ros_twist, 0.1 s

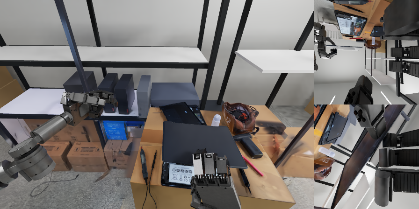R 360 -157 217, 100 -5 -5, -4 8 -100, 0, tips -61 -83 121, -59 -91 115, -31 -90 88, -6 -90 64. L 553 199 300, -18 -97 15, 83 -23 -51, 53, tips -57 80 130, -65 137 125, -45 167 130, -11 105 33. Base. Camera 54 1 646, 81 -1 -58, -1 -100 0

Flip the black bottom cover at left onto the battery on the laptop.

right_twist: {linear: {x: -0.008, y: -0.004, z: -0.008}, angular: {x: -0.10, y: -0.04, z: -0.09}}
right_gripper: {position: 0.000}
right_thumb: {thumb_x: 0.000, thumb_y: 0.000, thumb_z: 0.000}
right_index: {index_x: 0.000, index_y: 0.000, index_z: 0.000}
right_middle: {middle_x: 0.000, middle_y: 0.000, middle_z: 0.000}
right_ring: {ring_x: 0.000, ring_y: 0.000, ring_z: 0.000}
left_twist: {linear: {x: 0.000, y: 0.000, z: 0.000}, angular: {x: 0.00, y: 0.00, z: 0.00}}
left_gripper: {position: 0.056}
left_thumb: {thumb_x: 0.000, thumb_y: 0.000, thumb_z: 0.000}
left_index: {index_x: 0.000, index_y: 0.000, index_z: 0.000}
left_middle: {middle_x: 0.000, middle_y: 0.000, middle_z: 0.000}
left_ring: {ring_x: 0.000, ring_y: 0.000, ring_z: 0.000}
cmd_vel: {linear: {x: 0.000, y: 0.000}, angular: {z: 0.00}}
